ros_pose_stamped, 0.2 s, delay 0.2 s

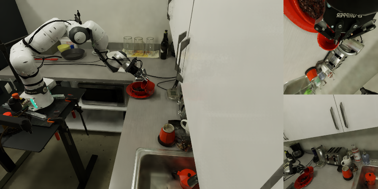R 677 373 179, 85 -41 -32, 52 57 64, 9. Camera 807 -783 891, -12 79 -60, 99 15 0
pose: {position: {x: 0.6765, y: 0.3729, z: 0.1788}, orientation: {x: 0.455, y: 0.674, z: 0.083, w: 0.577}}
gripper: {position: 0.0093}

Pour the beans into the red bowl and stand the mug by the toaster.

pose: {position: {x: 0.7430, y: 0.3181, z: 0.1672}, orientation: {x: 0.253, y: 0.868, z: -0.081, w: 0.420}}
gripper: {position: 0.0000}
